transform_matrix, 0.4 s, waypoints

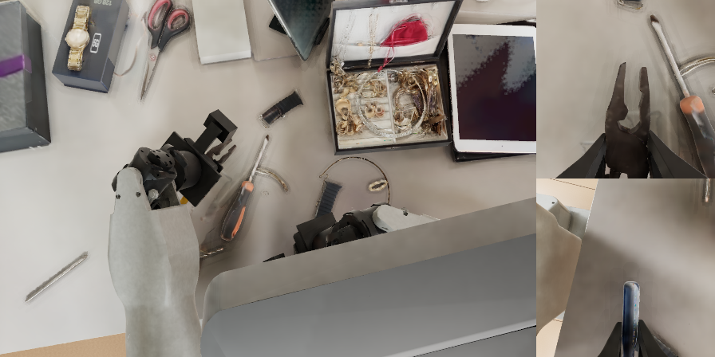R 197 -6 59, -6 41 -91, 99 16 1, 12. L 391 111 60, 22 -35 -91, -84 -54 1, 31. Camera 161 60 992, 19 -5 -98, -23 -97 0
right matrix: -0.154 0.986 -0.059 0.197 0.898 0.164 0.409 -0.006 0.413 0.010 -0.911 0.059; gripper: 0.012
left matrix: 0.494 -0.842 0.216 0.391 -0.765 -0.539 -0.352 0.111 0.413 0.008 -0.911 0.060; gripper: 0.031

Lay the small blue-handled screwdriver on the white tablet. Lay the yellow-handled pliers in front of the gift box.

right matrix: -0.154 0.986 -0.061 0.199 0.898 0.165 0.408 -0.008 0.413 0.008 -0.911 0.059; gripper: 0.000
left matrix: 0.484 -0.846 0.223 0.395 -0.764 -0.533 -0.363 0.109 0.426 0.005 -0.905 0.066; gripper: 0.000
